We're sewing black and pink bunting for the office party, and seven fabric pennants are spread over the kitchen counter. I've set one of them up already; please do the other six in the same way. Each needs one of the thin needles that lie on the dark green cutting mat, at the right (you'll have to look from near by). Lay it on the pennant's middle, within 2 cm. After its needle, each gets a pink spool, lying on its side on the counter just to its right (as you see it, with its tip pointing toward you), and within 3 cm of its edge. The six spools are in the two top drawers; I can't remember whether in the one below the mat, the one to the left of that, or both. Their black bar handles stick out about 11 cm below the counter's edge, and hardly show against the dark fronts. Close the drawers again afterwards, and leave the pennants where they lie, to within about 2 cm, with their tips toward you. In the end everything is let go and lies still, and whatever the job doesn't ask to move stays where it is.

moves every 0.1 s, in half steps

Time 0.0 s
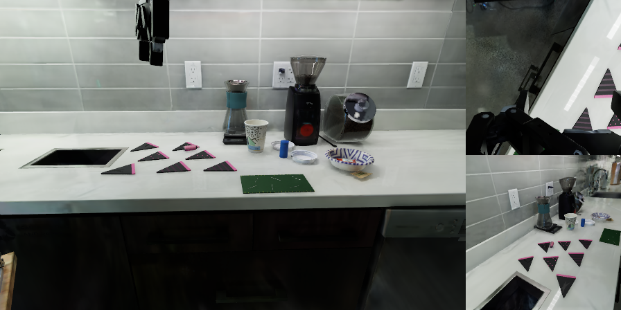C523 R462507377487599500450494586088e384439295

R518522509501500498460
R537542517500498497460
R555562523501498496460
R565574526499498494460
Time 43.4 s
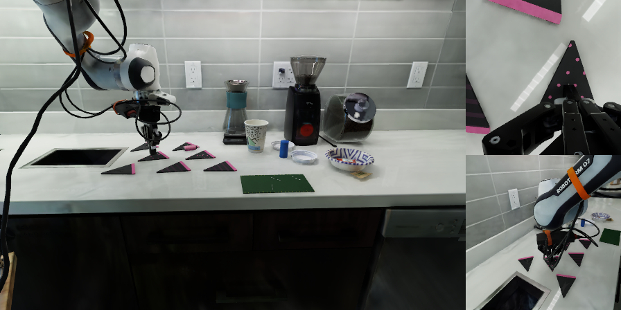C523 R432584455497600500437499577001e411464351

R504502508501504496500
R504500508499504494500
R504494505499504494500
R505490506499504494500
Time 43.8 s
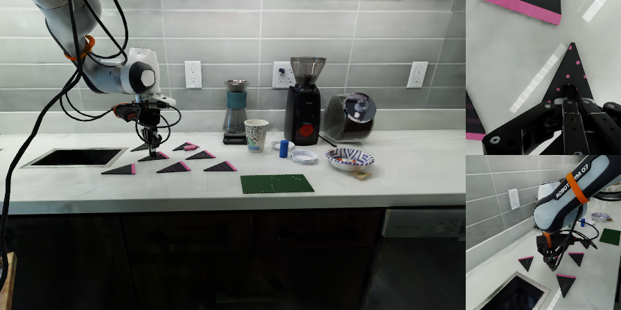C523 R432586455497600500437499577001e411465352

R507486508502504494500
R507486508502504494500
R505486506499504494500
R505486504499504494500
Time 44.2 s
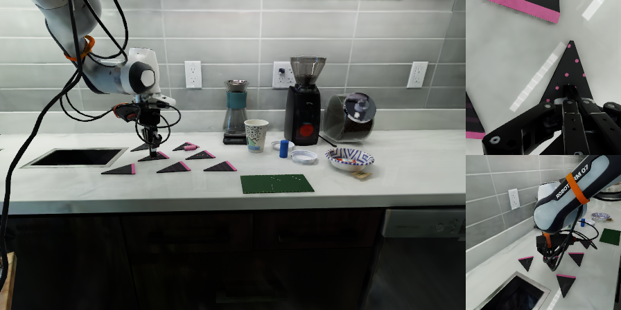C523 R432586456498600500437499578001e411465352

R505486504
R503486502
R504488501
R502490497
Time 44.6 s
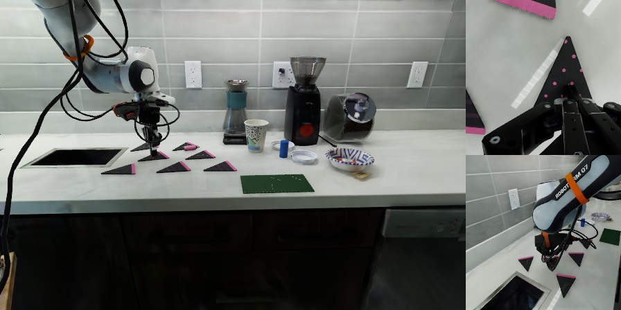C523 R432585457500600501438499579001e411465352

R502494494
R500496493
R500496493
R501496496
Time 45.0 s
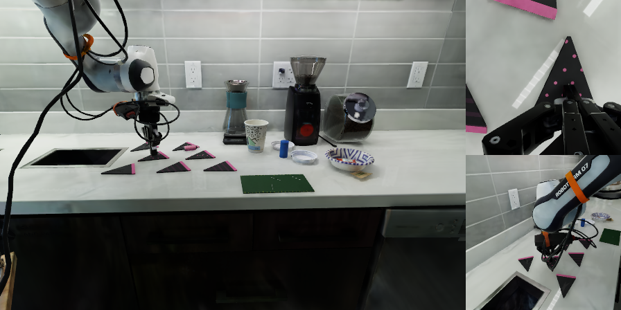C523 R432585457500600500438500579001e411465352

R501498496
hold
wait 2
R496508495
R493514492
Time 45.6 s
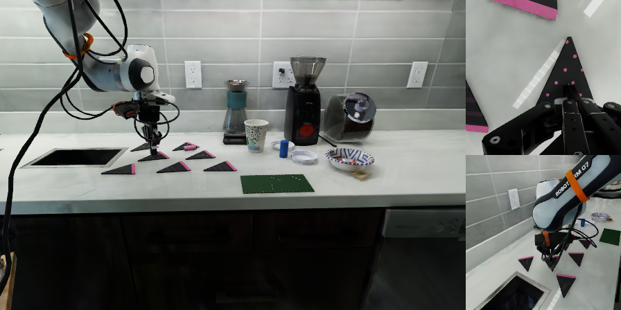C523 R432584456500600500438500579001e411464351

R493514492500500500522
R494512495500500500522
R495508496500500500519
R496508499501500498510
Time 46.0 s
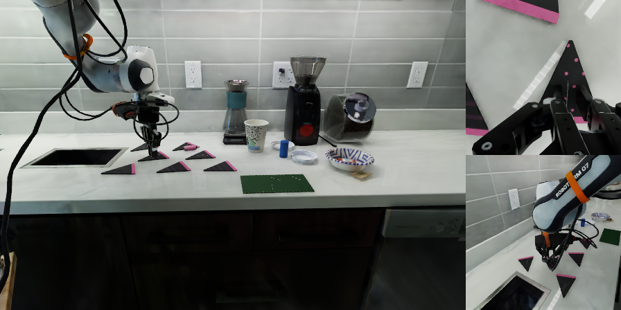C523 R432585456500600499438500578022e411464352

R498508499
R498508499
R498506499
R499504502
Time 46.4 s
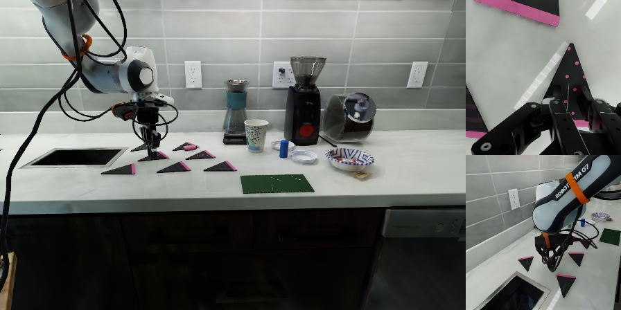C523 R431586455500600499438501578022e410464352

R500502503
hold
hold
hold
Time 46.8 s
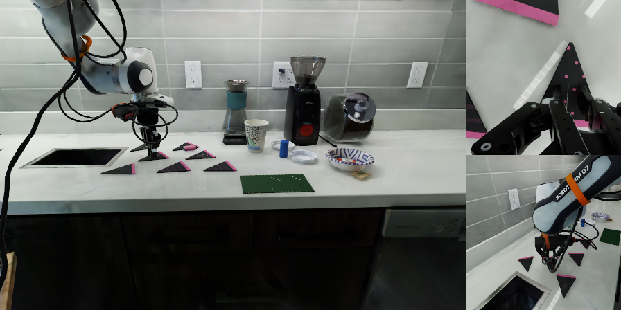C523 R431586455500600500438500579022e410464351

R513464492502494501500
R525428486500486500500
R549426471499480502500
R565436456498476503500
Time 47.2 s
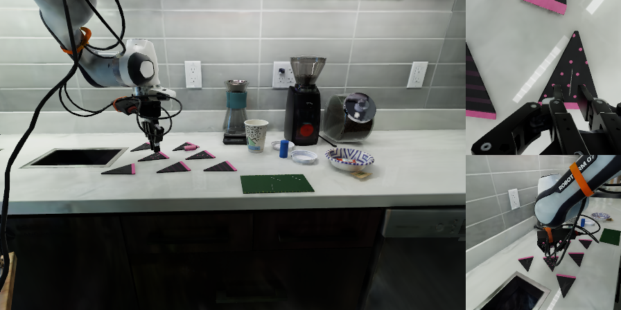C523 R436579455502600501435500576022e411462349

R576462444496476505500
R576484441496474505500
R571496441495474506500
R567498443497474508500
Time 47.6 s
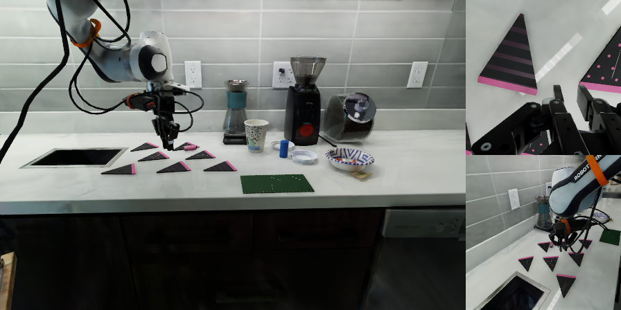C523 R450576448503600500428502569022e414459344

R566496447498474506500
R567494450500474507500
R568492451500472507500
R567492453501472506500
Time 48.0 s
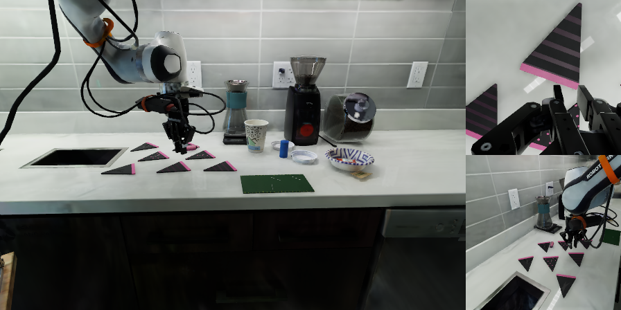C523 R462576440502600499421502561022e417459341

R567494453501474506500
R567494453502474507500
R569494454502474507500
R570494455502474507500
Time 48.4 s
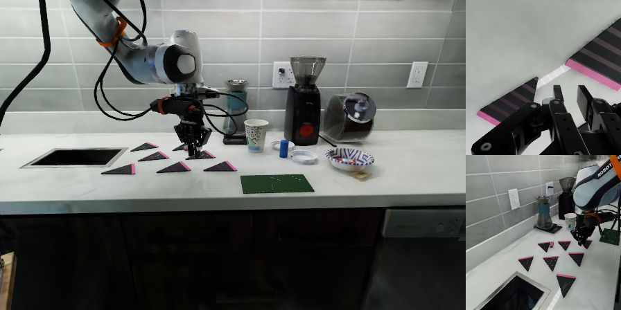C523 R473576433502600499415503553022e421458339

R571494458502474507500
R570494459502474507500
R572494463502474507500
R573492465502474507500
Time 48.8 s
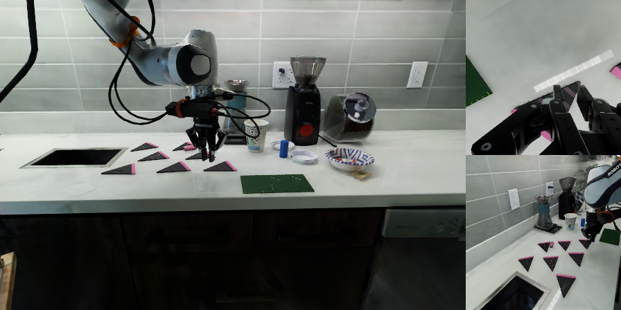C523 R486576424503600498409503542022e425459335

R577492467502474507500
R577494470504474508500
R579496471504474508500
R580500472503474510500
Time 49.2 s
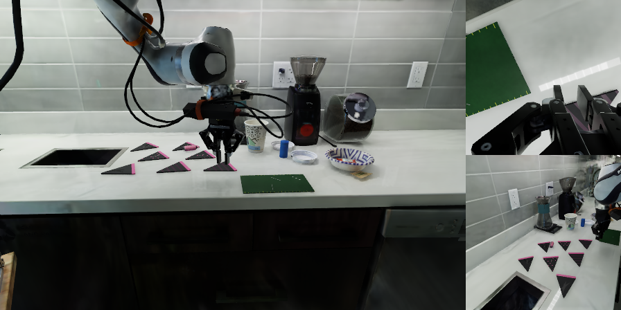C523 R498575417503600499405503532022e428459333

R582502473501474508500
R582504473501474508500
R583504475501474508500
R583504475501474508500
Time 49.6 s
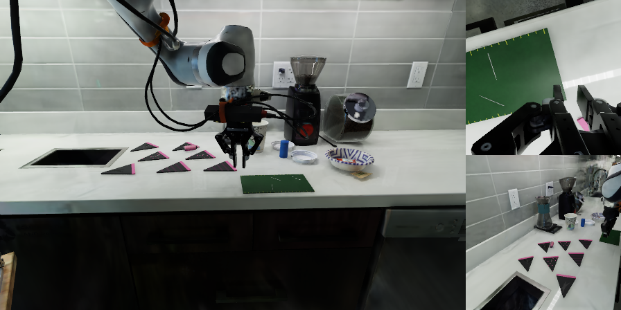C523 R510575410503600499403504522022e432461331

R585504473501474508500
R585504473501474508500
R562504486503480510500
R557508490503480510500
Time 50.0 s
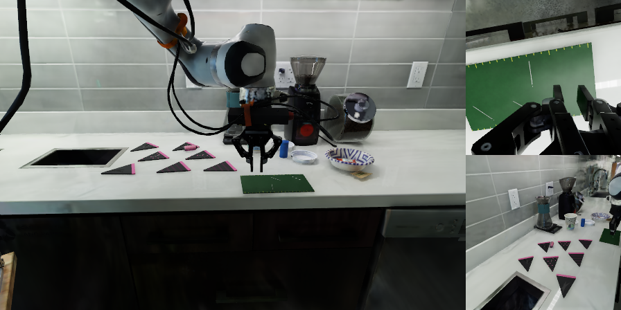C523 R521575404503600499401503513022e437464329

R552510494503482510500
R549510494503482510500
R540510497502484507500
R532516501502488507500
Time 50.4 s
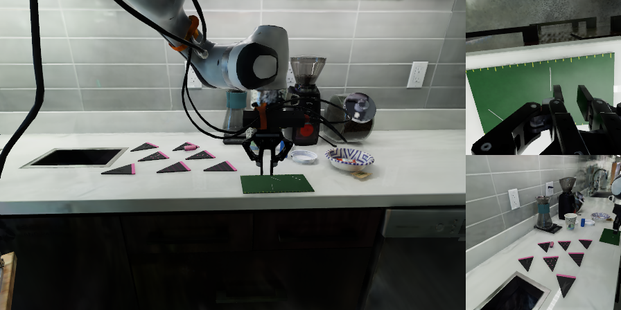C523 R527576401503600499400503508022e440466329

R522522504502490507500
R518524506502492507500
R518524506502492507500
R520524507502492507500
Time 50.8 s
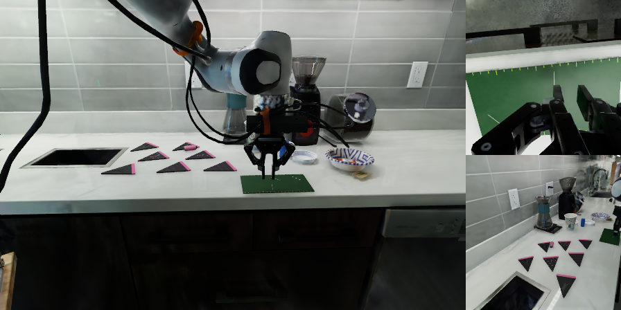C523 R528579401502600498400502506022e441468330

R521522505504492505500
R521522505504492505500
R521518505504492505500
R520514507505494504500
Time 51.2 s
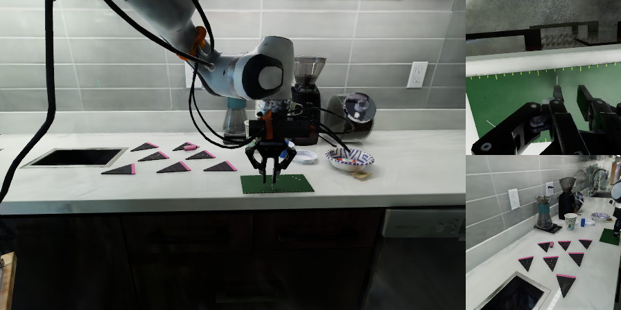C523 R528582400501600498400501505022e443470330

R518508509505494504500
R517506510505494504500
R516504512505494504500
R516504512505494504500
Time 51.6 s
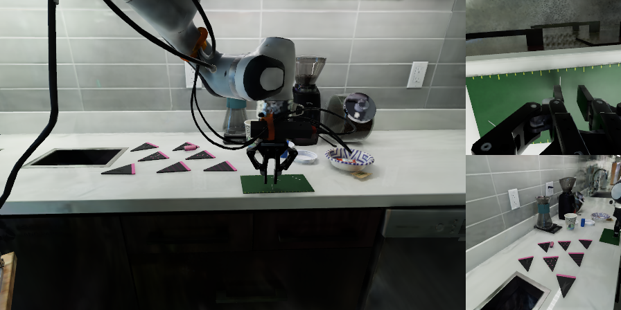C523 R529582400501600498400501504022e443470330

R513506510505496504500
R506504509
R500502507
R494498505
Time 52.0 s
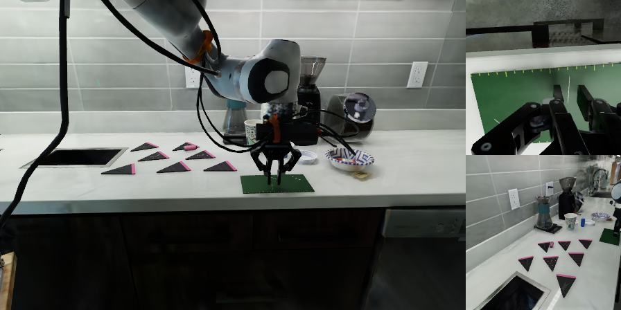C523 R532583401500600500400500503022e445472330

R492496504
R493496500
R494498498
R495498496
